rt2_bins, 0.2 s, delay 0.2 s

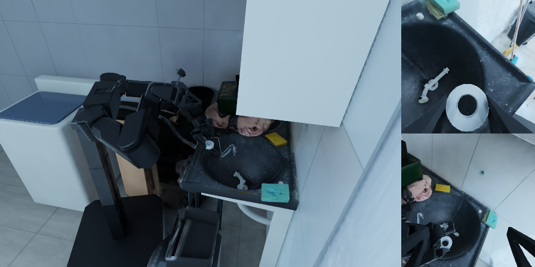R 421 -213 374, 94 1 -34, 12 -94 30, 99. L 483 -196 126, 33 -65 -68, -89 -46 1, 48. Camera 316 -1114 826, 11 82 -56, 99 -14 0

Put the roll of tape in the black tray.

0 128 128 128 128 128 128 3 136 157 150 127 130 142 167
